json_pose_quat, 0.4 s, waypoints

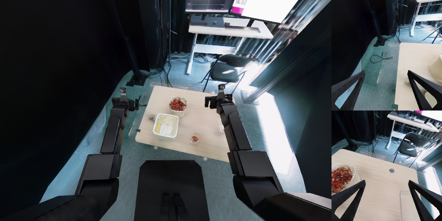R 611 -274 269, 85 -8 -53, 1 -99 16, 99. L 603 271 264, 85 8 -52, 1 -99 -14, 99. Base. Camera 219 27 775, 51 1 -86, 0 -100 -2
{"right": {"position": [0.611, -0.274, 0.269], "rotation": [0.068, 0.873, 0.041, 0.481], "gripper": 0.099}, "left": {"position": [0.603, 0.271, 0.264], "rotation": [0.063, -0.871, 0.031, -0.486], "gripper": 0.099}, "base": [0.000, 0.000, 0.000]}

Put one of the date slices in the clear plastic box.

{"left": {"position": [0.603, 0.272, 0.264]}, "base": [0.020, 0.001, 0.011]}
